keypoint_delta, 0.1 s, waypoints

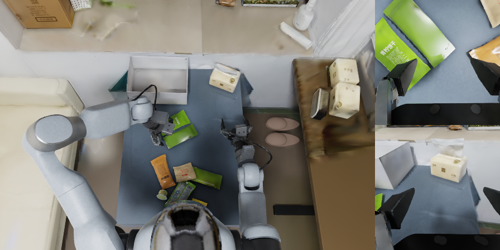R 229 1176 499, -13 27 95, 99 0 14, 98. L -77 1223 417, 28 96 -6, -24 1 -97, 81. Camera 1307, 2 93 36, 100 -2 0

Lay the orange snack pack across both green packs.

L508488447427504499517506461
